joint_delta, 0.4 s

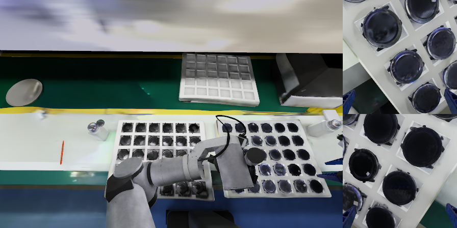R joints 15 -87 3 -96 -108 64 -129, 222 -431 97, 6 38 -92, 48 -82 -31, 103. L joints -41 26 -55 -124 44 91 35, 220 -52 98, 7 -38 -92, -48 -82 30, 103. Camera 152 199 740, 44 -1 -90, 0 -100 1

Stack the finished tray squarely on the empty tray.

R496504501518494508484499 L493489492512496498495500
